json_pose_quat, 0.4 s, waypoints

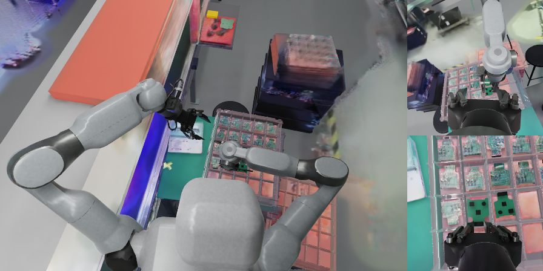R 420 -121 83, 18 -5 -98, -22 -98 0, 25. L 434 1 428, 7 -65 -76, -92 25 -29, 73. Camera -49 -9 1244, 49 2 -87, 7 -100 2
{"right": {"position": [0.420, -0.121, 0.083], "rotation": [0.013, 0.989, -0.110, 0.095], "gripper": 0.025}, "left": {"position": [0.434, 0.001, 0.428], "rotation": [0.168, 0.532, -0.771, 0.307], "gripper": 0.073}}

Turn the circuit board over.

{"right": {"position": [0.426, -0.127, 0.153], "rotation": [-0.115, 0.962, 0.114, 0.217], "gripper": 0.000}, "left": {"position": [0.435, -0.028, 0.395], "rotation": [0.169, 0.531, -0.772, 0.305], "gripper": 0.074}}
